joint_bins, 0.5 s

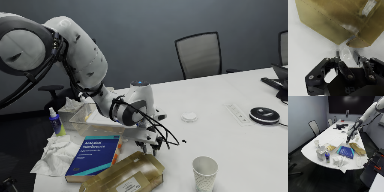R joints -18 64 4 -88 -8 153 -20, 644 -155 19, 1 -1 -100, -17 98 -1, 43. Camera 124 -537 635, 72 52 -46, 53 -84 -11

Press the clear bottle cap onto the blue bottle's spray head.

128 128 128 128 128 128 128 127
